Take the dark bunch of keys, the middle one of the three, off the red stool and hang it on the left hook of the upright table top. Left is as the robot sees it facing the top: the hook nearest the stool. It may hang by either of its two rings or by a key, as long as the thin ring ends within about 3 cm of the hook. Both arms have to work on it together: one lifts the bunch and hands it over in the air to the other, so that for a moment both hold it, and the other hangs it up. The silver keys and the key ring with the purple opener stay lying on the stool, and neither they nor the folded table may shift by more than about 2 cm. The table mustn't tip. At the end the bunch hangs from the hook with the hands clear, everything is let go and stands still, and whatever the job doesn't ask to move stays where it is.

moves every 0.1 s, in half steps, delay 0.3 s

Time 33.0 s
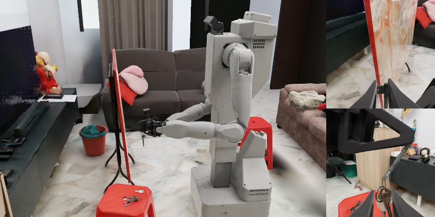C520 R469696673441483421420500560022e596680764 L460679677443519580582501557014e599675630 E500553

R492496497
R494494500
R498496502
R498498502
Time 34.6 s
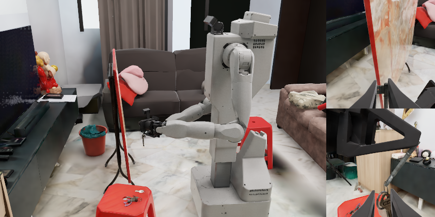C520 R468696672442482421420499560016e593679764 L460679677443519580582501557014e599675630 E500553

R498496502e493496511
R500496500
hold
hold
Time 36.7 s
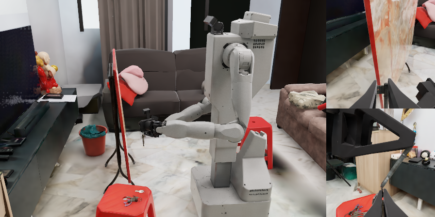C520 R467695672441482421420499560002e592679765 L460679677443519580582501557014e599675630 E500553

R500496500500500500504
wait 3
L500498500502500500522
L500498500502500500522
L500496500500500500514
L502496500
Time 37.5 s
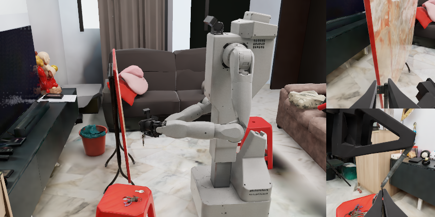C520 R467695672441482421420499560002e592679765 L460679677443519580582501557018e599675630 E500553

hold
hold
hold
L507494491504500502500
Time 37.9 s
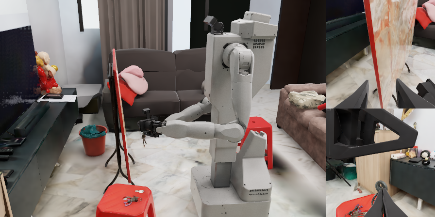C520 R467695672441482421420499560002e592679765 L460679677443518580582501557035e599675631 E500553

L512490481508500505500
R495490518494500496500 L522484472513498509508
R491484533487500493500 L531484458517496511508
R481476557479502490500 L537488461517498509510
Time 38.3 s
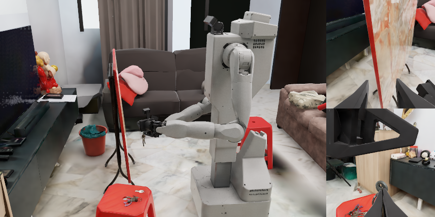C520 R467695672441482421420499560002e592679765 L460678677443516581582501557035e600675631 E500553

R481472567475504490500 L535492469515498507506
R488476555479504492500 L524490478511498507500
R490476553479502490500 L517488483509500507500
R487472559475502490500 L515490485508500505500
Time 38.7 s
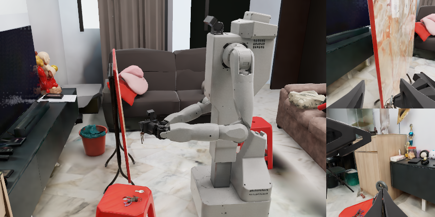C520 R463692682439475425421513560002e592679767 L465675668441502581581501559047e606675631 E500553

R488474551479502492500 L511490487506500502500
R483476557479502490500 L509496493
R485470559475502490500 L506498500
R488474551477502492500
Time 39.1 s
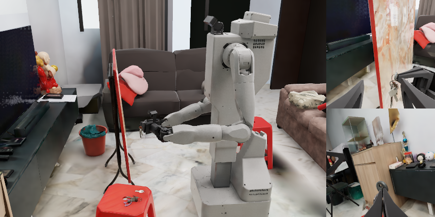C520 R461688692437468430423525558002e594680768 L468673665440496580580501560047e608675631 E500553

R488476553477502490500
R485472557475502488500
R490472549479502492500
R488472551479502492500
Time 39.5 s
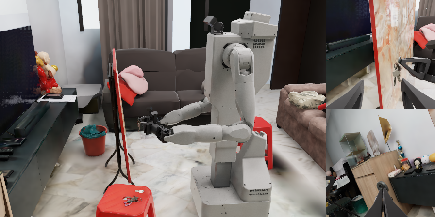C520 R456683705433460438426542553002e595680770 L468673665441495580580501560047e609675631 E500553

R485470557475502490500
R488472549479502490500
R488472551477502490500
R485468557473502490500
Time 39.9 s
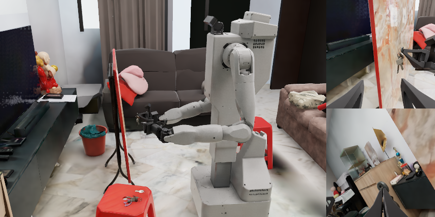C520 R454679715429456444430553547002e596680770 L468673665441495580580501559047e609675631 E500553

R488472545477502492500
R488470549479502492500
R485468557475502490500
R488470549477502492500
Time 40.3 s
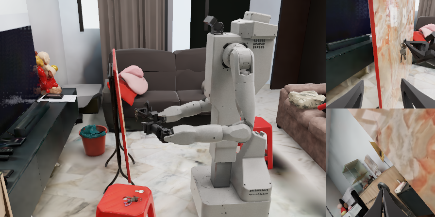C520 R451674727425453454435565539002e597680770 L468673665441495580580501559047e609675631 E500553

R488472551479502492500e502496506
R486470555475502490500e502496506
R488470549479502490500
R486470555479502490500
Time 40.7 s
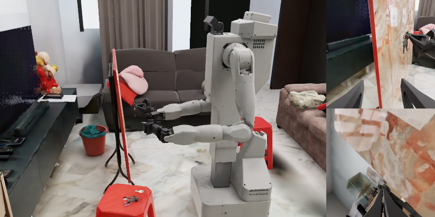C520 R448669738421450463440575528002e598680769 L468673665441495580580501559047e609675631 E500553

R485468559475502490500
R488470551477502492500
R488468547477502492500
R484466551475502490500e496496502
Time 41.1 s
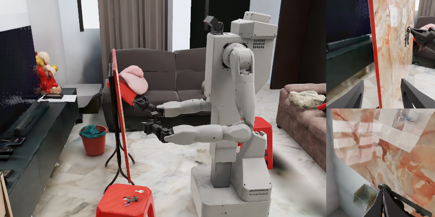C520 R445664749417451472446583515002e598680769 L468673665441495580580501559047e609675631 E500553

R486468545479502492500e495496508
R479472540482500495500
R471478536484500495500
R476482522490502497500
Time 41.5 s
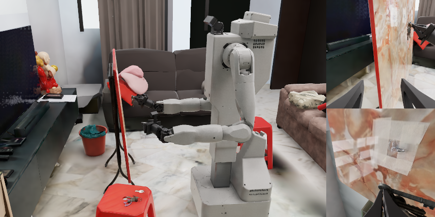C520 R442659759413453482452588501002e597680768 L468673665441495580580501559047e609675631 E500553

R474484504
R472492496e473494512
R472494494e473494514
R478494494
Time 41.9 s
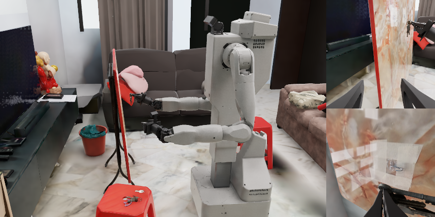C520 R438657766412455487455589495002e595680769 L468673665441495580580501559047e609675631 E500553

R482492505
R484492503
R484492499
R482494499
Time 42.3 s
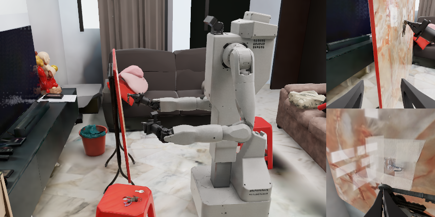C520 R434657764412455486455589493002e590679770 L469673665441495580580501559047e609675631 E500553

R484494501
R490492501e489494511
R496490500e495496512
R500492502
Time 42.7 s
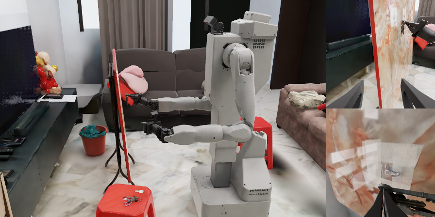C520 R431658764412455487455589493002e588679770 L469673665441495580580501559047e609675631 E500553

R500492502
R500494502
R500494502
R500494502
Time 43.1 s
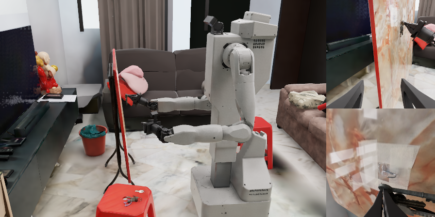C520 R430658764412455487456589493002e586679771 L469673665441495580580501559047e609675631 E500553

R500494500
R498496500
R500496500
R500494500
R500494500
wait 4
R492496499
R486496499
R474494500
R470492500
R476492500
R484496501
R484502501498500498500
R490500499
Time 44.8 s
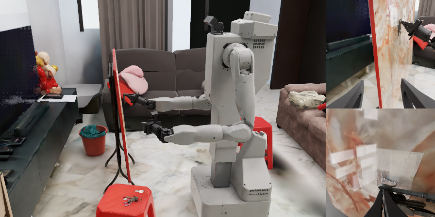C520 R425657764412455487455589494002e582678771 L469673665441495580580501559047e609675631 E500553

R496502498
R500510498
R500514498
R502514498
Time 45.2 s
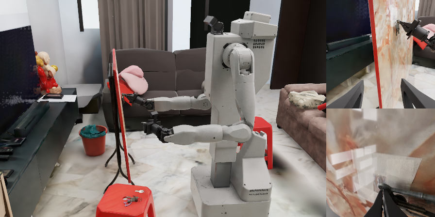C520 R423657765412455488456589493002e580677771 L469673665441495580580501559047e609675631 E500553

R502510498
R502508498
R500504498
hold
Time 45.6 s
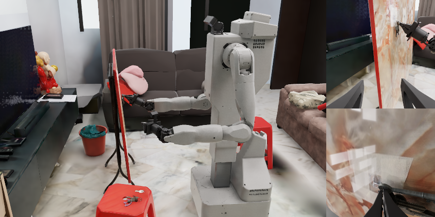C520 R423660765411455488456589493002e580677771 L469673665441495580580501559047e609675631 E500553

hold
hold
R502500498500500500519
R500498500500500500519
R500498500500500500513
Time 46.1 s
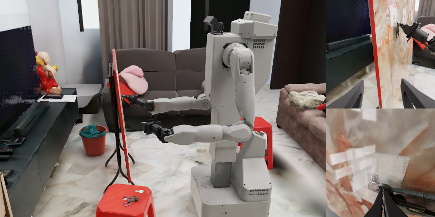C520 R423660765412455488456589493002e580677771 L469673665441495580580501559047e609675631 E500553

hold
hold
hold
hold
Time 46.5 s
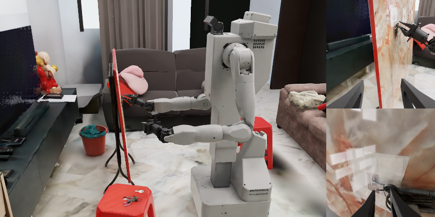C520 R423660765412455488455589493019e580677771 L469673665441495580580501559047e609675631 E500553

R506498500
R510500501
R518504501500500500508
R524506502500500500508
R546510504500500500510
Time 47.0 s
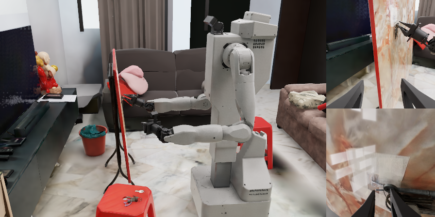C520 R423660765412455488455589493019e580678771 L469673665441495580580501559047e609675631 E500553

R560512505500500500506
R568510505500500498508
R562512505500500498506
R552506504
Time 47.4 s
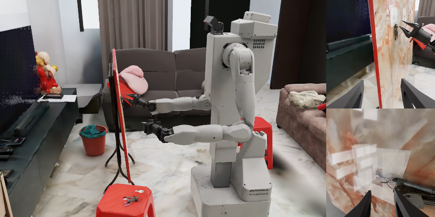C520 R428660765412454487454589493030e585678771 L469673665441495580580501559047e609675631 E500553

R542504503
R534500505
R526502504
R522502504
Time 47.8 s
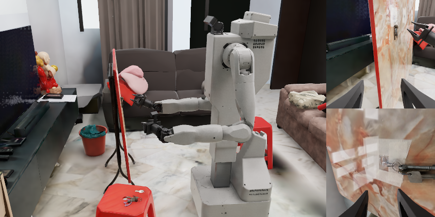C520 R439662765412454487455589493037e595680772 L469673665441495580580501559047e609675631 E500553

R520502504
R518500503
R518502503
R518500503
